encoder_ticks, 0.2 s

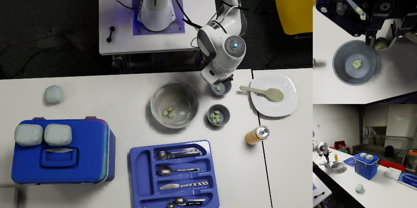R joints 18 4 15 -148 -2 151 43, 364 241 120, -2 -1 -100, -14 -99 1, 25. Camera 789 0 1248, -28 0 -96, 1 100 -1
2255,2088,2218,359,2029,3766,2537,25

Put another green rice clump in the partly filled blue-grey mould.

2288,2122,2241,368,1988,3798,2548,26
